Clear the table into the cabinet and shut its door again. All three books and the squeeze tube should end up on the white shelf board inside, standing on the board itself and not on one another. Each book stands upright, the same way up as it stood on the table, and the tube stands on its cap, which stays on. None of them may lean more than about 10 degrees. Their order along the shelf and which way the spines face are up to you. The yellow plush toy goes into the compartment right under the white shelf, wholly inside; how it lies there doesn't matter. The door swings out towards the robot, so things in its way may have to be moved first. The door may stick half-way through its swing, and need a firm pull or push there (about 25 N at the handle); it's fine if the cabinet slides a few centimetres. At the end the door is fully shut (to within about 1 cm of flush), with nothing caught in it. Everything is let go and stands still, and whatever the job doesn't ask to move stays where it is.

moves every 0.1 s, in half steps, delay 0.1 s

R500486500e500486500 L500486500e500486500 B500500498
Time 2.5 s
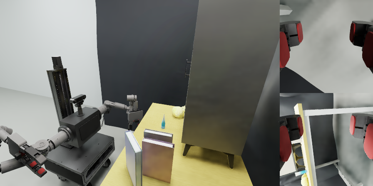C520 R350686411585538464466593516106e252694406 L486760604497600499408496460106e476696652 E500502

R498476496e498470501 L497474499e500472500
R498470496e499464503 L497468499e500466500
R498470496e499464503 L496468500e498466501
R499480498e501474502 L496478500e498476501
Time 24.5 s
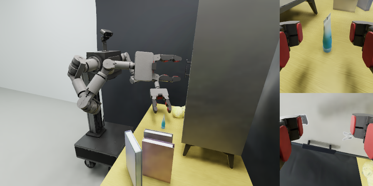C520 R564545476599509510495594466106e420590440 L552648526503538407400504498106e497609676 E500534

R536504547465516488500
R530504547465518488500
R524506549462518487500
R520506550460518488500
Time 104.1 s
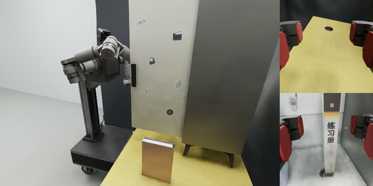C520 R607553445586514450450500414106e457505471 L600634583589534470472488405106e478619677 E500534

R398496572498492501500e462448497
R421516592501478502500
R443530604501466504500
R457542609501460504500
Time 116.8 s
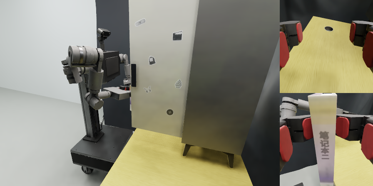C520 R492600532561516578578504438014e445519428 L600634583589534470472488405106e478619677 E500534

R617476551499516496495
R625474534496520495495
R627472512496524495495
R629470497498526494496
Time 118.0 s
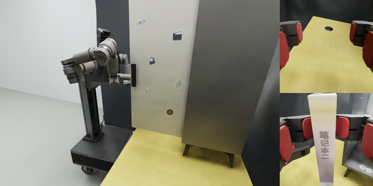C520 R559578531595514526527501404014e457508458 L600634583589534470472488405106e479619677 E500534

R522442435502538506496
R513438431502538506496
R503428420501540504496e466444548
R494424410501542504496e461444543
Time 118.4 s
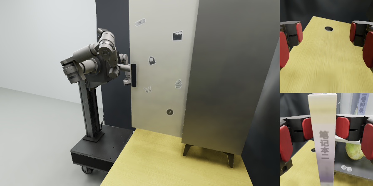C520 R564564515598518496495503400014e452498468 L600634583589534470472488405106e479619677 E500534

R493424406501540502496
R495430406501538502496
R498444423500530500496
R498456438500522500496
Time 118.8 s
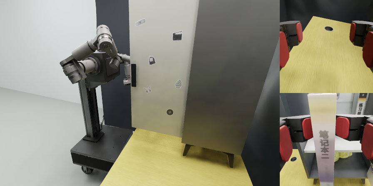C520 R563551498594520471470502405013e446490474 L600634583589534470472488405106e479619677 E500534

R500474458500514500496
R501482475500508500496
R500492487
R501496498
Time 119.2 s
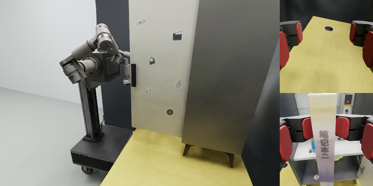C520 R563544489590520461460502409013e445488475 L600634583589534470472488405106e478619677 E500534

hold
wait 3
R511500495
R520500490
R543504477499500498496
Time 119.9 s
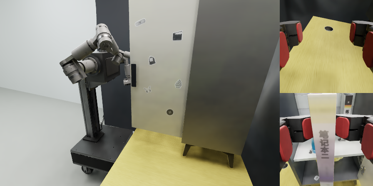C520 R564544489590520461460502408013e445489475 L600634583589534470472488405106e479619677 E500534

R563506465
R582508455497502497496
R593510449
R596510451499500496496
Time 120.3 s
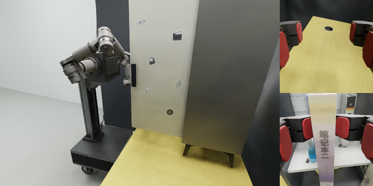C520 R578545481590518460459502409013e449494471 L600634583589534470472488405106e479619677 E500534

R596510451
R582516459
R566520468
R548518479
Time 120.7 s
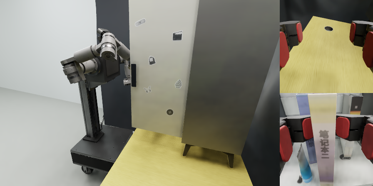C520 R596548471590516460459502409013e455501468 L600634583589534470472488405106e479619677 E500534

R535514485
R517518493
R505522496
R500514500
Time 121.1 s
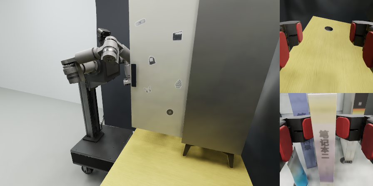C520 R602551467590516459459502409013e457506467 L600634583589534470472488405106e479619677 E500534

R500504500
hold
hold
R499502502498500501540
R499502502498500501540
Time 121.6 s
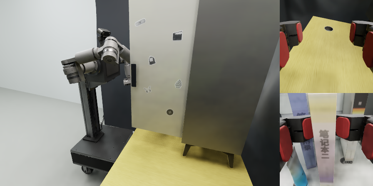C520 R602551467590515459459502409013e458506467 L600634583589534470472488405106e479619677 E500534

R498500501500500500540
R498500501500500500540
R489500505500500500540
R481500508500500500527
